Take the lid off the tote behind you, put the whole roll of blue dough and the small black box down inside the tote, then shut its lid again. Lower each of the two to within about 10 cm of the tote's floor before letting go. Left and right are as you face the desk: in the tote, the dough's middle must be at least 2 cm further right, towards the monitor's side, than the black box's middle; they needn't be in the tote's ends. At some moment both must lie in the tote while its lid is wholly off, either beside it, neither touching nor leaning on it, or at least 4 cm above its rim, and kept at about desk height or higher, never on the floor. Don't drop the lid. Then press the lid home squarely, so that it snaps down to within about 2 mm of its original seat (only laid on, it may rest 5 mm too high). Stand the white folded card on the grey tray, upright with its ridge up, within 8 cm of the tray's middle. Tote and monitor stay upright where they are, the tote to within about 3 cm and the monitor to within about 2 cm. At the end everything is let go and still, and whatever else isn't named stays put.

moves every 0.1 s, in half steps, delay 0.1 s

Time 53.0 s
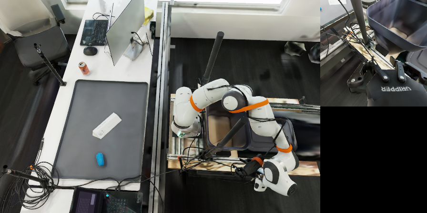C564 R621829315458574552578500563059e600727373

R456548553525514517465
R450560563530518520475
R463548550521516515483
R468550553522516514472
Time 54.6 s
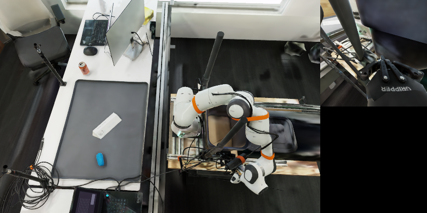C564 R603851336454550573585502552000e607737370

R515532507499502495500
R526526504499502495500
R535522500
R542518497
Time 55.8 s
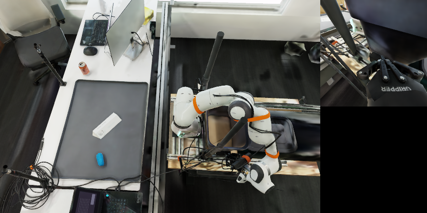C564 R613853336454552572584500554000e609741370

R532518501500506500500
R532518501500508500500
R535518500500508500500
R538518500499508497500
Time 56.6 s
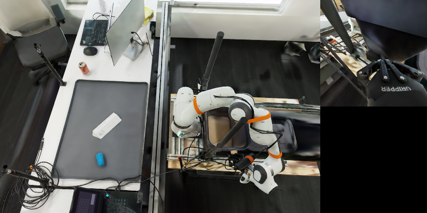C564 R618853336454552572584500554000e610743369

R518516501500506500500
R517516503501508498500
R515516502499506497500
R515516502
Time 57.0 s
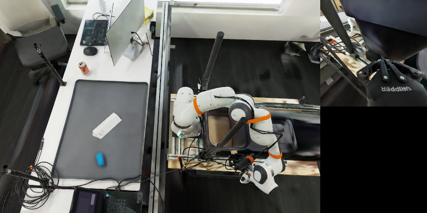C564 R618854336454551573585500553000e610743368

R515514502
R513514501
R506496501
R497478501502502497500
R476476502510494487500
R453474504521486477500
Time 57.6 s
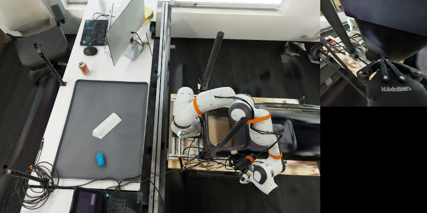C564 R618853336455551573585499553000e610743368

R431472510530478469500
R410472513534474467500
R404472516537472466500
R411472519534472467500
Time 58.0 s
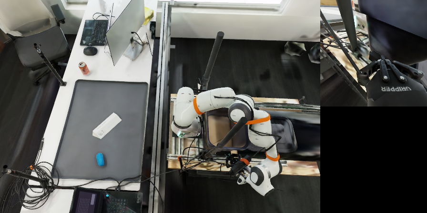C564 R610853336454547575578480560000e609742367

R428474519529476471500
R440478517522480476500
R448484515518482478500
R461494514512486484500
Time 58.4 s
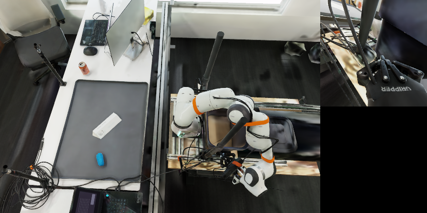C564 R602852337452543577569464563000e607741365

R469500512507490488500
R475500510505492491500
R479502508501494494500
R480504506501494494500
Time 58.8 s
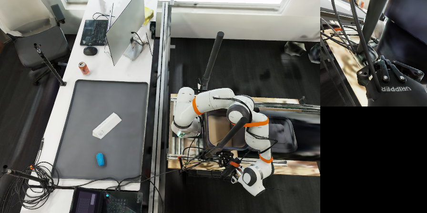C564 R601853338452542577567461563000e607741364

R481508505501494494500
R482514506501494494500
R482512506500494496500
R482510506500494496500
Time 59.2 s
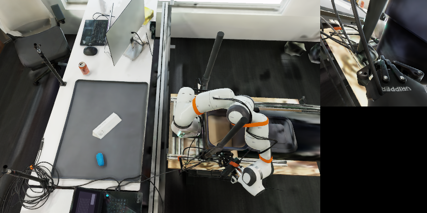C564 R601854338452542577567460563000e607741364

R481510505500494496500
R481510505500494496500
R481510505500494496500
R482510503500494496500
R482510503499494497500
R482510503
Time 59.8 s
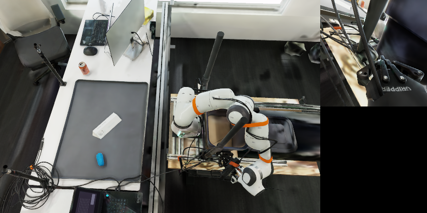C564 R601854338452542577566460563000e607740364

R482500503
R481490505
R479492504
R476494504
R477498507
R478504505
R480502506
R480502506
R480502506
R481502505
R481502505
R481502505
R481502505
R481502505
R481490505
R481478505
R478474505
R474470505
R475474506
R478476505
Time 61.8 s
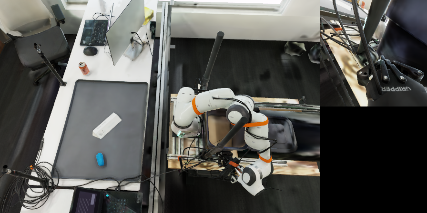C564 R600852338452542577566460563000e606739364

R481480505
R482480506
R485484505
R492488505
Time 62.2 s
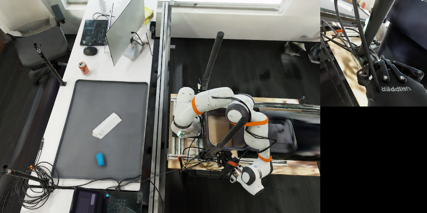C564 R598851339451542576565459564000e605737365

R496494502
hold
hold
R499504497
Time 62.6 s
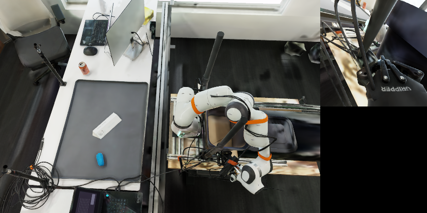C564 R597849339451543576564459565000e604735366

hold
hold
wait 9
R504500498
R504500498
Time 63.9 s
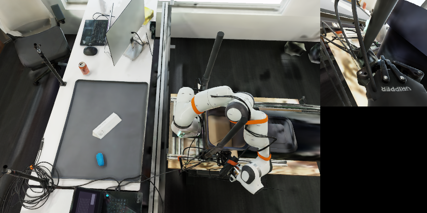C564 R597850339451543576564459565000e605736366

hold
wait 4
R503508502
R506516501
R509522501
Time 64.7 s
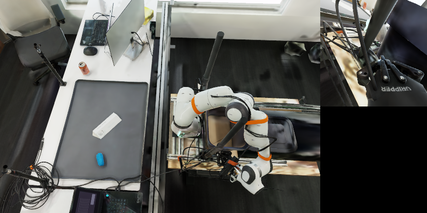C564 R597850339450543576564460565000e605737366

R511528502
R511532505
R511534505
R514536504
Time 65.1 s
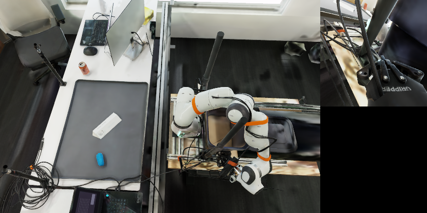C564 R597853338449542575564460566000e606739365

R517536503
R525530501500504496500
R532522501500504496500
R541520502500504496500
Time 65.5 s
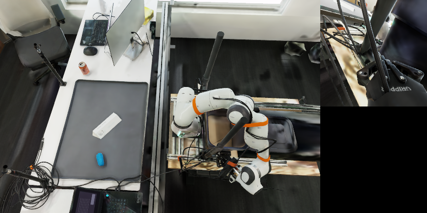C564 R597856338449541575564460565000e607741365

R548520501498504496500
R553520502498506496500
R556520501498506496500
R559520503497508498500
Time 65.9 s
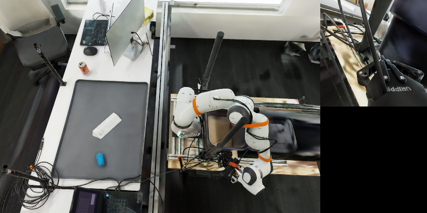C564 R601856338449541575563458566000e608742364

R562520502498508499500
R568520504497508501500
R572522501497508501500
R561522504496508500500
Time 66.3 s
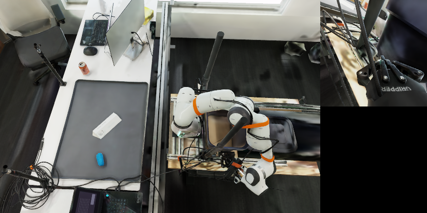C564 R606855337448541575562458566000e609744363

R559522503496508500500
R558522505496508500500
R559522503496510500500
R552524503496510500500
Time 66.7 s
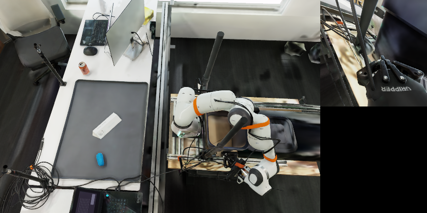C564 R610855337448541575562457566000e609746363

R549524504496510500500
R549524504496510500500
R551524505496508500500
R553524504496508500500
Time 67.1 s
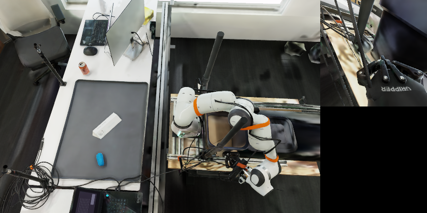C564 R612855337448540575562457566000e610747362

R551524505494508499500
R545526504494508499500
R539526505494510499500
R536526506494510499500
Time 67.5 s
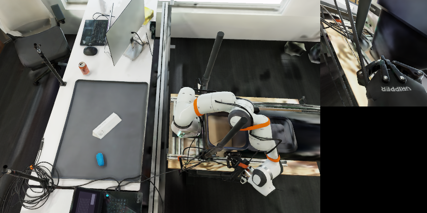C564 R614855337448540575562457566000e610748362

R535526505494510499500e507518500
R535526505494510499500
R535524505494508499500
R532524505494508499500
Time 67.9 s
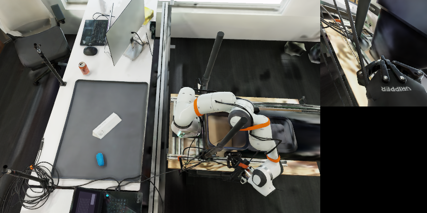C564 R615855337449540576563457565000e610748362

R532524505494508499500
R532526505493508500500
R532526505494508499500
R522506502494508499500
R513486498494508499500
R511468493491504499500
R512450488491502499500
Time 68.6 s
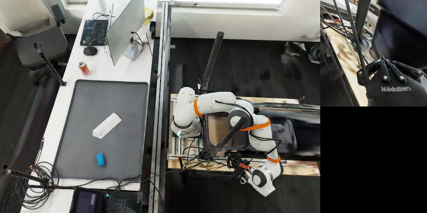C564 R614854336449541576563458565000e610748362

R539444482487490499514
R563440477484480500510
R569446479483476501508
R580454483479472504509
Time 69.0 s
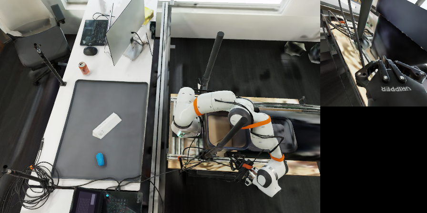C564 R621849331445547569557460572010e610746364

R585462484478470505510
R577470486481472505508
R573482491478468505508
R570494493475464506508
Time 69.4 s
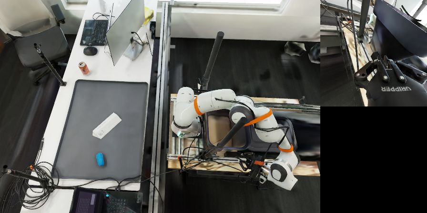C564 R632845329436554555544466583022e612747368

R549498497479474508507
R548504501478472505509
R545508504478474505509
R544510501477474503509
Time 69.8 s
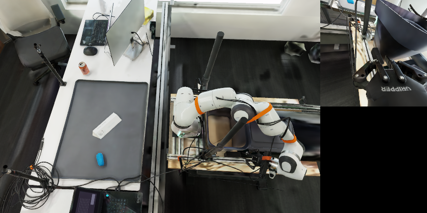C564 R639845330427556540531474591036e614750373

R543512503478476501510
R538510502481480500508
R532508501484484500506
R528508501484488500500
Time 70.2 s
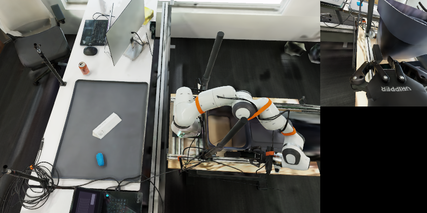C564 R644846332423557528519480596046e616752378

R526508499484490500500
R526508499485490498500
R525506501485490498500
R521504501487492499500
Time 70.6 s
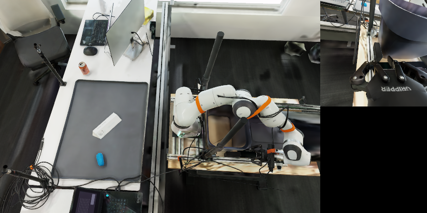C564 R646848332422559521513483598046e616753380

R517502499489496498500
R514500497491500499500
R510500495491502499500
R510500495491502499500
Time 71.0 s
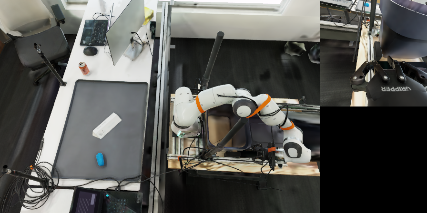C564 R647848333421559518511484598046e617753381

R510498495492502498500
R509498496494502499500
R505500499
R503500499
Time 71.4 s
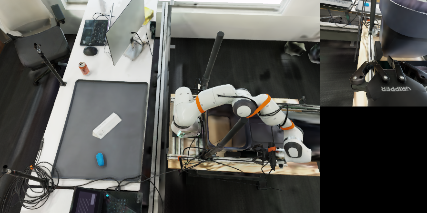C564 R648848332421559517512488599046e617754381

hold
hold
hold
hold
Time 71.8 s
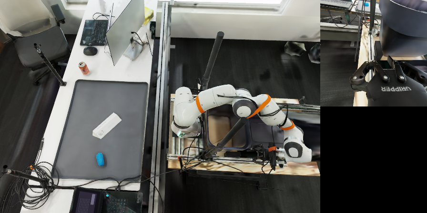C564 R648848332421560517512488599046e617754381

hold
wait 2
R481514505
R460530508
R444542511
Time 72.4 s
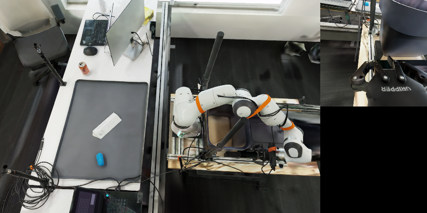C564 R648850331422560517512488599046e617754381

R434542516
R435534522
R439524524
R449512523
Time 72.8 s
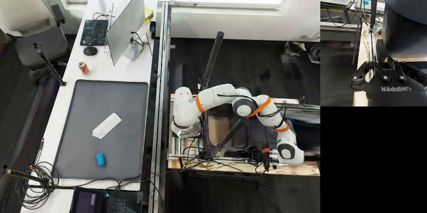C564 R641857332421559516513489599046e617753383

R455506520
R457508516
R458508515
R468502514
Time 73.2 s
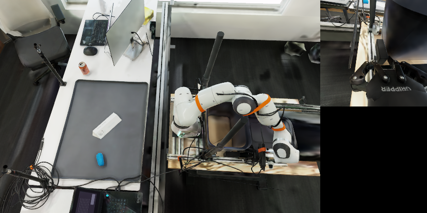C564 R637859333421559517513489599046e616751385

R476498513
R479496511504498498460
R480496509504498498460
R482498510504498498460
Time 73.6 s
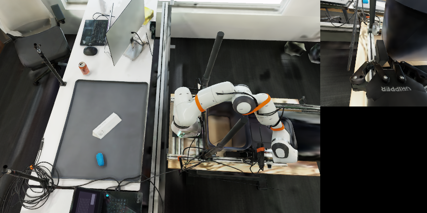C564 R636859334421559516513489599034e616750386

R482498506504498498466
R484498504503498499473
R486498503503500499473
R489498503502500501473
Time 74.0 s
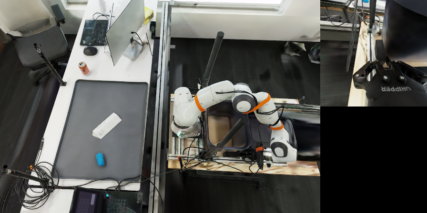C564 R635859335422560516511488599027e615748387

R495498501
hold
hold
R503498502
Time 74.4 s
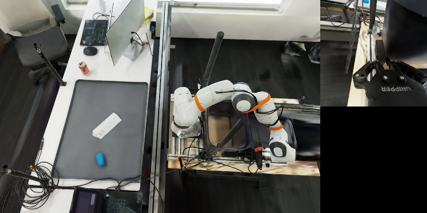C564 R633859334421560516511488599027e615747387

R503480499
R504464498
R504440493
R502420492
R512402479
R520394468
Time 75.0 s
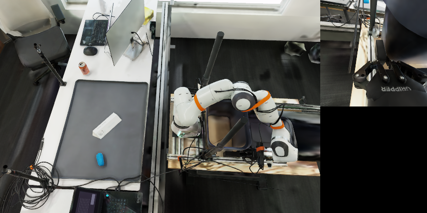C564 R635852334423561517512488599027e614745387

R544390443
R568390419
R576380413501498503490
R575372412
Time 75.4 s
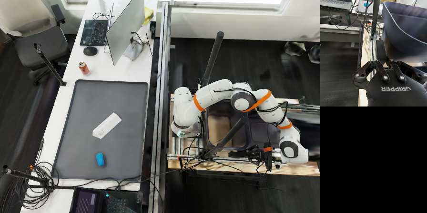C564 R642836326424563517512487598027e612742383

R559362430498498499490
R543354449493498496490
R528346470492496493490
R516334486494496491490
